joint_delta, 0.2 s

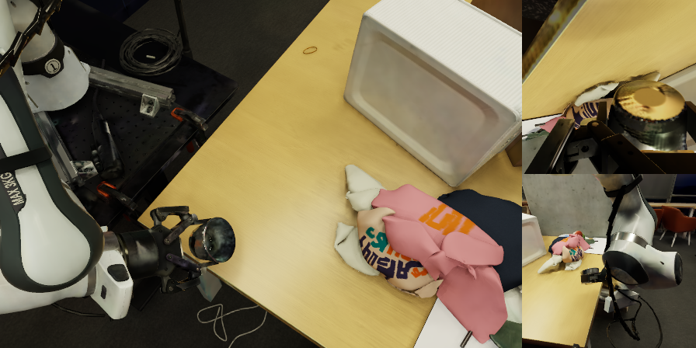R joints -11 35 -19 -116 81 110 -122, 586 -94 114, 41 74 -53, -69 64 35, 72. Camera 796 -225 751, -30 41 -86, 81 59 0

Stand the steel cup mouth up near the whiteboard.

R449600549583598444353460
